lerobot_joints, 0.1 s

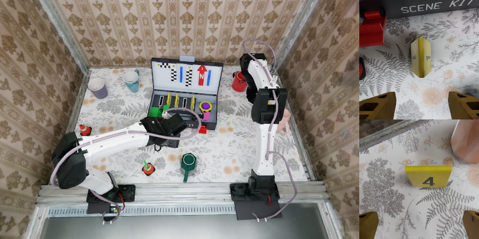R joints -3 139 129 -84 33 112, 453 -396 93, -8 -55 -83, -94 33 -13, 79. L joints -62 85 63 -50 -17 -43, 205 59 119, 39 -10 -92, -23 -97 0, 47. Camera -159 8 901, 51 0 -86, -1 -100 -1
{"right_j1.pos": -2.6, "right_j2.pos": 139.1, "right_j3.pos": 128.8, "right_j4.pos": -84.2, "right_j5.pos": 33.0, "right_j6.pos": 112.5, "right_grip.pos": 85, "left_j1.pos": -62.1, "left_j2.pos": 85.1, "left_j3.pos": 62.5, "left_j4.pos": -49.8, "left_j5.pos": -17.0, "left_j6.pos": -42.6, "left_grip.pos": 50}

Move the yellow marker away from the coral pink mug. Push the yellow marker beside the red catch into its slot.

{"right_j1.pos": -2.6, "right_j2.pos": 139.7, "right_j3.pos": 129.2, "right_j4.pos": -85.4, "right_j5.pos": 33.3, "right_j6.pos": 112.7, "right_grip.pos": 86, "left_j1.pos": -62.1, "left_j2.pos": 85.1, "left_j3.pos": 62.5, "left_j4.pos": -49.8, "left_j5.pos": -17.0, "left_j6.pos": -42.6, "left_grip.pos": 51}
